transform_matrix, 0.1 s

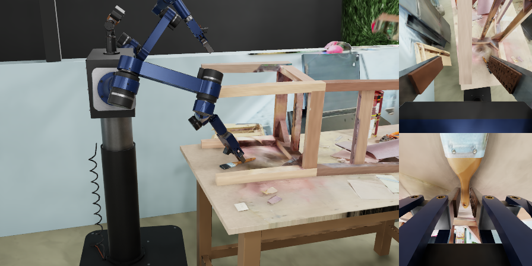R 537 -17 25, 52 24 -82, -42 91 0, 16. L 418 214 506, 57 0 -82, 0 -100 0, 74. Base. Camera 98 -1853 842, 12 93 -34, 99 -13 0
right matrix: -0.741 -0.422 0.522 0.537 -0.345 0.907 0.242 -0.017 -0.576 0.000 -0.817 0.025; gripper: 0.016
left matrix: 0.819 0.000 0.573 0.418 0.000 -1.000 -0.001 0.214 0.573 0.001 -0.819 0.506; gripper: 0.074
base: 0.000 0.000 0.000

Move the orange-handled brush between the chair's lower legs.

right matrix: -0.741 -0.422 0.522 0.538 -0.345 0.907 0.242 -0.016 -0.576 0.000 -0.817 0.022; gripper: 0.044
left matrix: 0.820 0.001 0.573 0.418 0.001 -1.000 -0.001 0.214 0.573 0.001 -0.820 0.506; gripper: 0.075
